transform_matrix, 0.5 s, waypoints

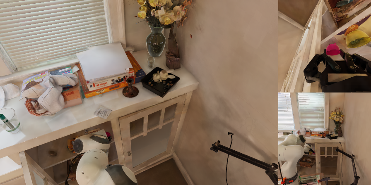R 777 -206 -342, 32 -55 -77, 86 50 -1, 59. Camera 150 3 749, 54 -43 -72, -62 -79 0
matrix: -0.393 0.864 0.316 0.777 0.663 0.504 -0.553 -0.206 -0.637 -0.008 -0.771 -0.342; gripper: 0.059

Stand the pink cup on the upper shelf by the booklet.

matrix: -0.398 0.863 0.312 0.780 0.679 0.506 -0.533 -0.207 -0.617 0.000 -0.787 -0.352; gripper: 0.019
